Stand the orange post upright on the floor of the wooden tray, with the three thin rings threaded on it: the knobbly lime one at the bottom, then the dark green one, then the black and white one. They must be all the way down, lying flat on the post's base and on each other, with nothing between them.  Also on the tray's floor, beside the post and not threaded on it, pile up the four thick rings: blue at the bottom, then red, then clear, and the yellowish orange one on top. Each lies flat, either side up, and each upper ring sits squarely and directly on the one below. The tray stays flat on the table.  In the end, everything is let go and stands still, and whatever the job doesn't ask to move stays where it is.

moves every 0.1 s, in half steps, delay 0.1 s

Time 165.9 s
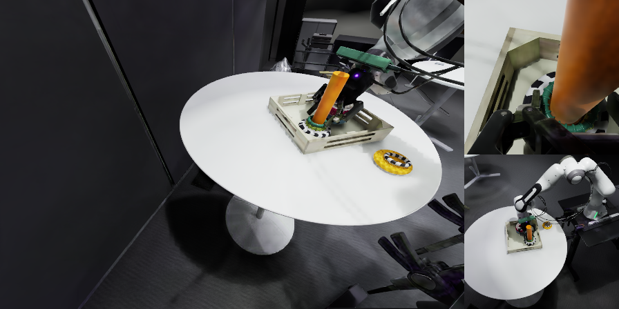C546 R568575361435571471459500591072e625450290

R575444502500488500500
R586448478499482498500
R589458456499476496500
R584468436500474494500
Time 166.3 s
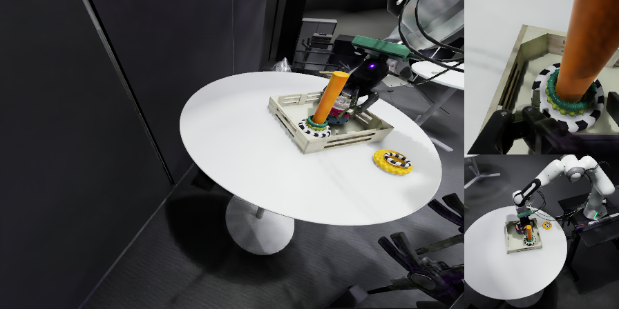C546 R576569361435569468455499589072e628447290

R560482441500480494500
R556488431500480494500
R559490424502478494500
R571490413502476494500
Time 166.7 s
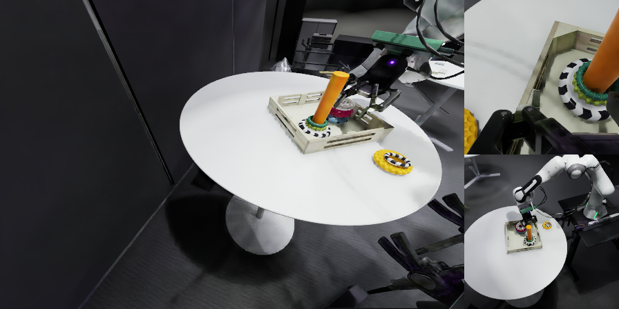C546 R585566355439569461446499584072e631444288

R559488430502482494500
R560488426502482494500
R564490421502478494500
R569492410502476494500
